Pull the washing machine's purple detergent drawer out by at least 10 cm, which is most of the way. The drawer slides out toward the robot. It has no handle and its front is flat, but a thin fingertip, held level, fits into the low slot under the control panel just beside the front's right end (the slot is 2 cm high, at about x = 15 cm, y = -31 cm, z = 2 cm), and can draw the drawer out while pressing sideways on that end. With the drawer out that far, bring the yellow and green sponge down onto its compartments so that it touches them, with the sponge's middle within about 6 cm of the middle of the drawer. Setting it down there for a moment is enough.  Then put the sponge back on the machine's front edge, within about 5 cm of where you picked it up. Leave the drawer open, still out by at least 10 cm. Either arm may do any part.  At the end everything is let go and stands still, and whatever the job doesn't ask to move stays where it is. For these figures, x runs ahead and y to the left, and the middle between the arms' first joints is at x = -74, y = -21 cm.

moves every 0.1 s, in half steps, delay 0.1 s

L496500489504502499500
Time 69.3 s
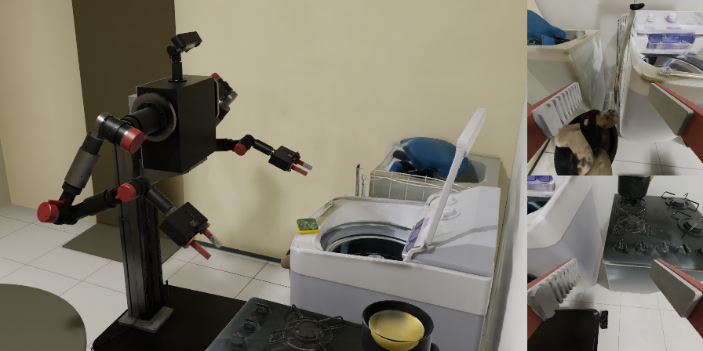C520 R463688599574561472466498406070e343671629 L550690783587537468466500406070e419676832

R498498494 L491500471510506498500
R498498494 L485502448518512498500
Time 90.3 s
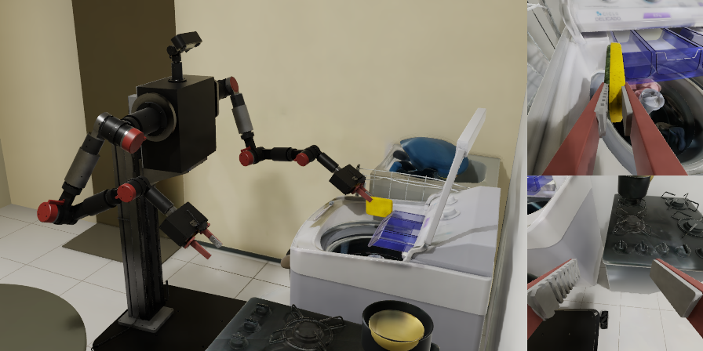C520 R463688599574560472466498406070e343671629 L606695716572550451444500417011e494673791

L497468503515512488490
L496460501522516483490
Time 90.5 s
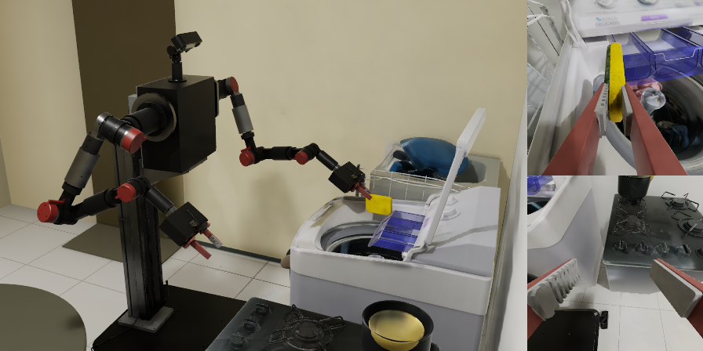C520 R463688599574560472466498406070e343671629 L605693716572549451441506419011e495673793

L497450499524518478490
L496446500526520478490
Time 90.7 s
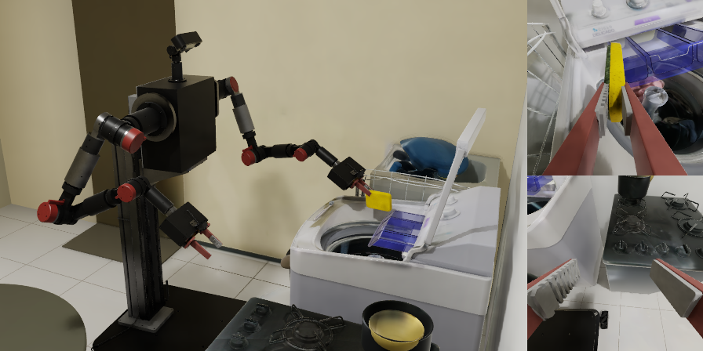C520 R463688599574560472466498406070e343671629 L604688716572548451437517424011e497673796

L497454492530522476490
L501460485531524474490
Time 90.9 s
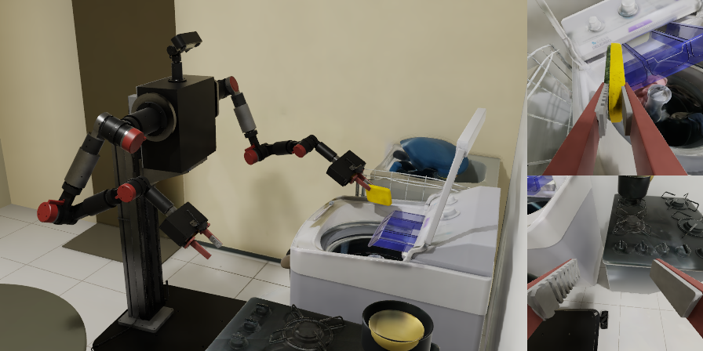C520 R463688599574560472466498406070e343671629 L604682716572547450433530432011e501671799

L504474471531524474490
L506490459531524474490
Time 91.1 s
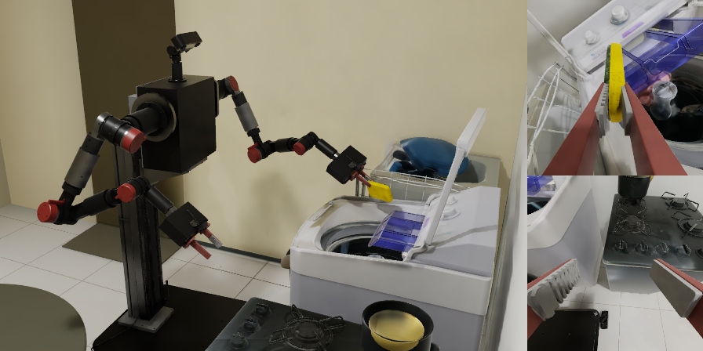C520 R463688599574560472466498406070e343671629 L604679713572546449431544443011e505669801

L506500453531524474490
L509502450533524473490
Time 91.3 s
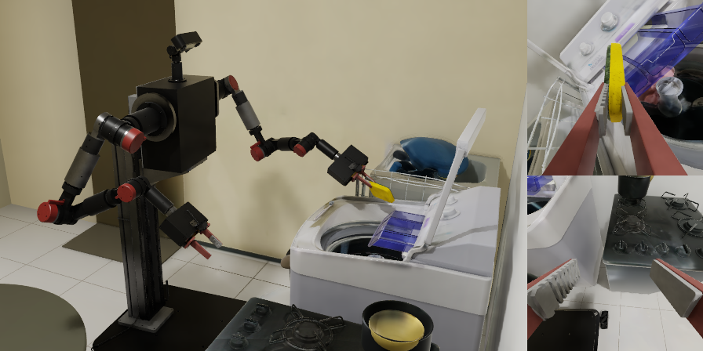C520 R463688599574560472466498406070e343671629 L604678708572545447431557455011e508666801

L510502447533524473490
L510502447531524474490
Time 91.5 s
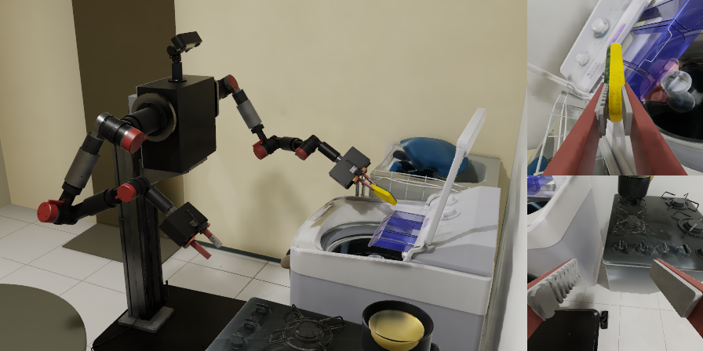C520 R463688599574560472466498406070e343671629 L605679703572545447434569470011e511663799

L508502448531524474490
L508502448531524474490
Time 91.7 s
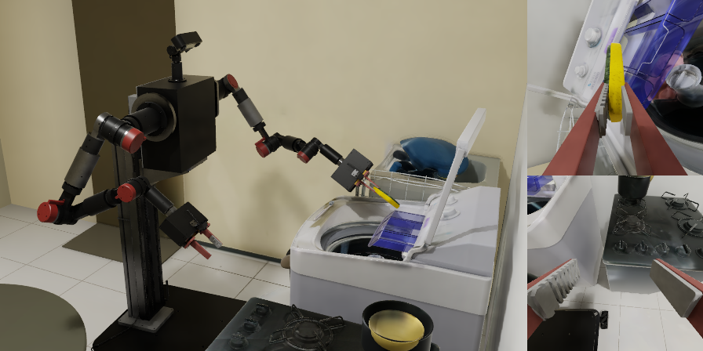C520 R463688599574560472466498406070e343671629 L606679698571544445439578484011e514659797

L508508448528522477490
L508514448526520478490
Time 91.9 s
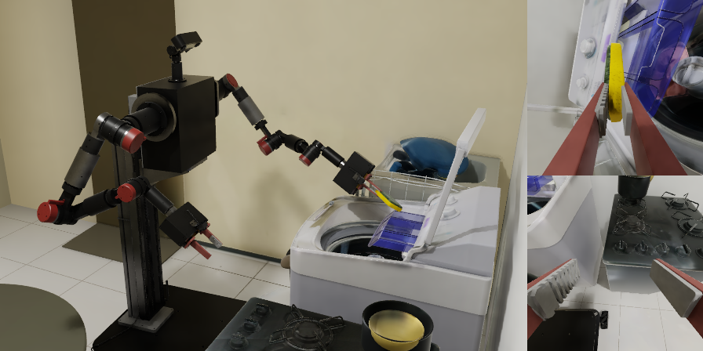C520 R463688599574560472466498406070e343671629 L607680692570544444446584499011e516655793

L507518450521518482490
L504526452518514485490
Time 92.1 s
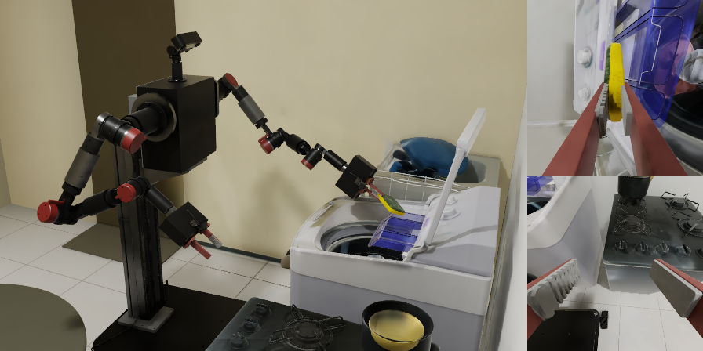C520 R463688599574560472466498406070e343671629 L608682687570544443453588511011e517652789

L504528454516512486490
L503528456515512488490
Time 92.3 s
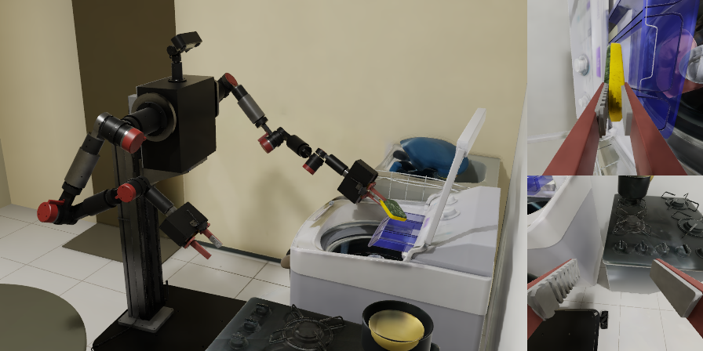C520 R463688599574560472466498406070e343671629 L609686682569544443459589519011e517650784

L503522467512510491490
L502514471508508493490
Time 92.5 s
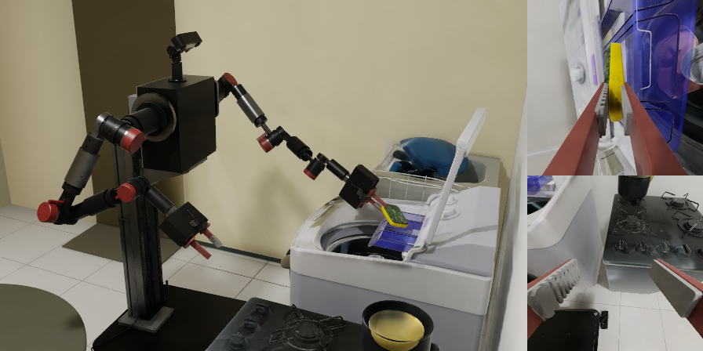C520 R463688599574560472466498406070e343671629 L609689677569544442464590525011e516647778

L501506485502504495490e488496474
L498498494
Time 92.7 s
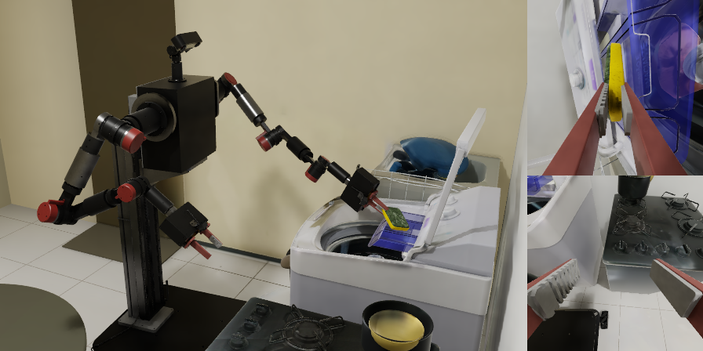C520 R463688599574560472466498406070e343671629 L610690675568544442466590528011e515646775

hold
hold
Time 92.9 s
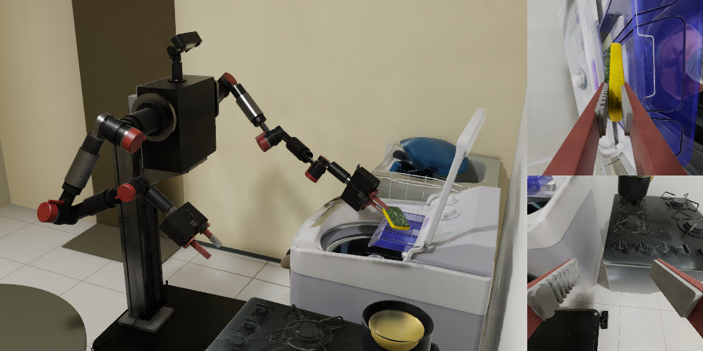C520 R463688599574560472466498406070e343671629 L610689675569543441467590528011e515646774

L500504500
L500508500
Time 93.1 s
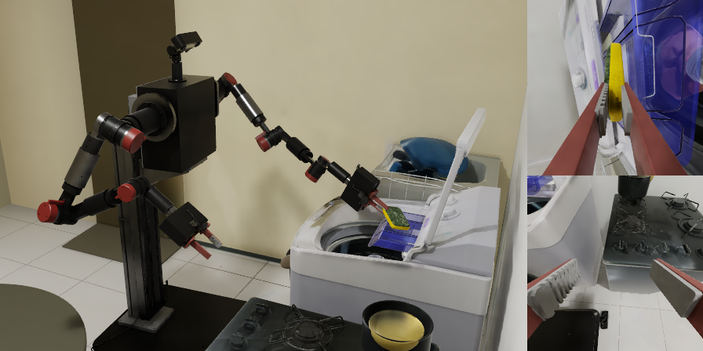C520 R463688599574560472466498406070e343671629 L610690675568543441467590528011e515646774

L500508500
L500504500
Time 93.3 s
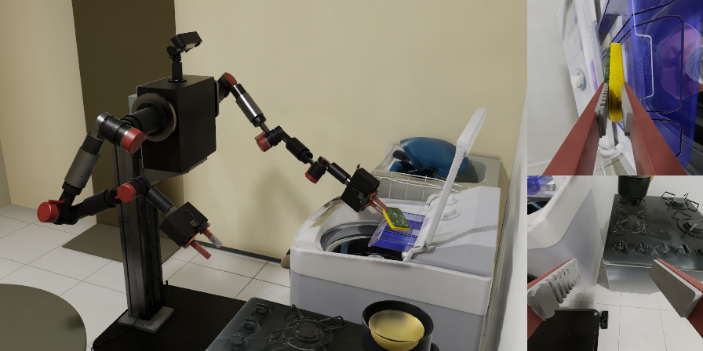C520 R463688599574560472466498406070e343671629 L610690675568543441467590528011e514646774

L500504500
L500506500
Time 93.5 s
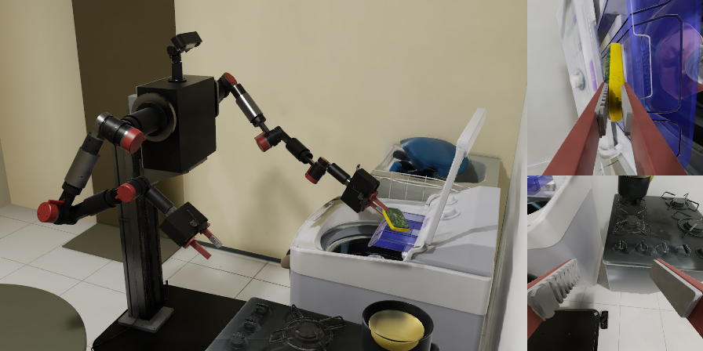C520 R463688599574560472466498406070e343671629 L610691675568543441467590528011e514646774

L500508500
L499506498
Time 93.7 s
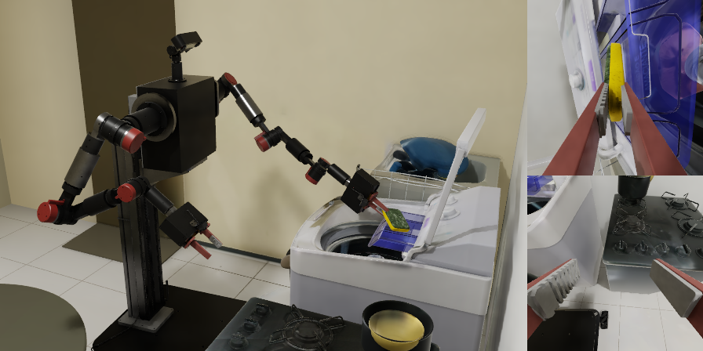C520 R463688599574560472466498406070e343671629 L610692675568543441467590528011e514646773

L499504498
L500506500
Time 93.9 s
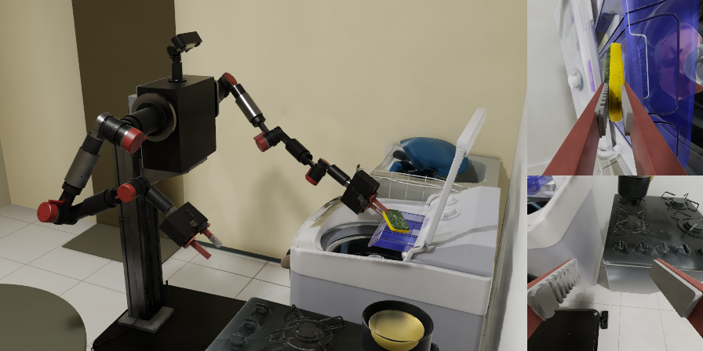C520 R463688599574560472466498406070e343671629 L610692675568543441467590528011e513646773

L500508500
L500504500
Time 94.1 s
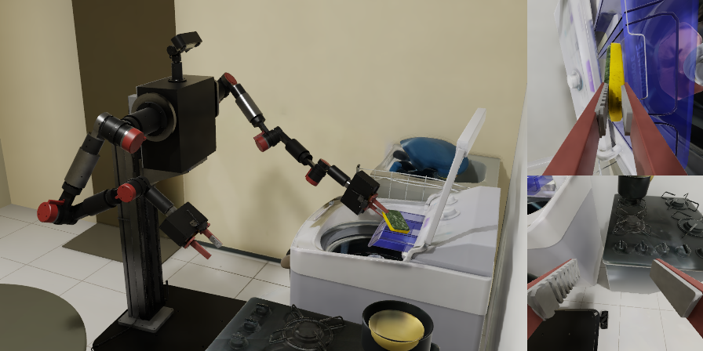C520 R463688599574560472466498406070e343671629 L610693675568543441467590528011e513646772

L500504500
L500506500
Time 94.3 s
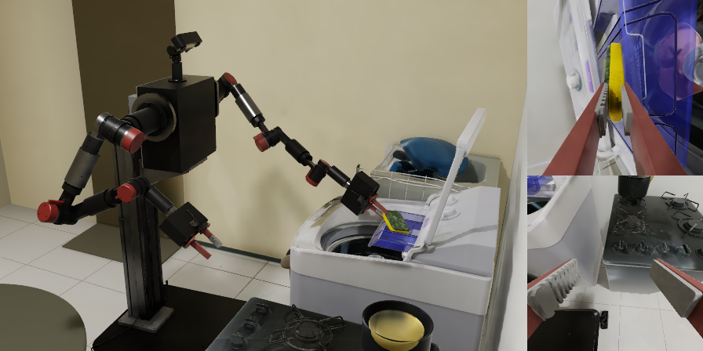C520 R463688599574560472466498406070e343671629 L610693675568543441467590528011e513646772

L500506500
L500504500
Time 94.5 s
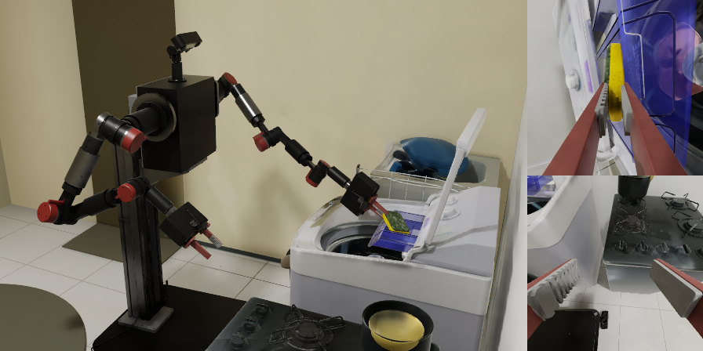C520 R463688599574560472466498406070e343671629 L610694675568543441468590528011e513646771

L499504498
L500508500
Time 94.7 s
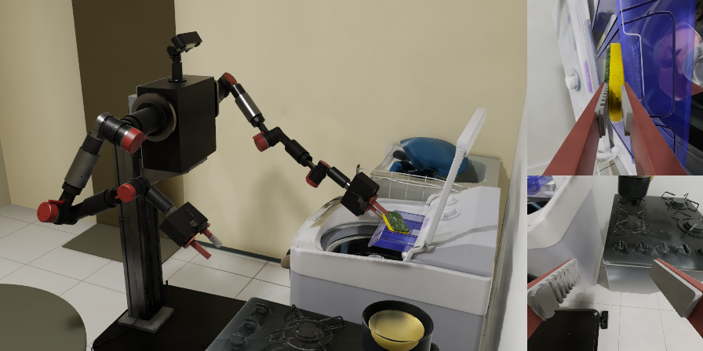C520 R463688599574560472466498406070e343671629 L610694674568543441468590528011e512646771

L500500500
L500500500
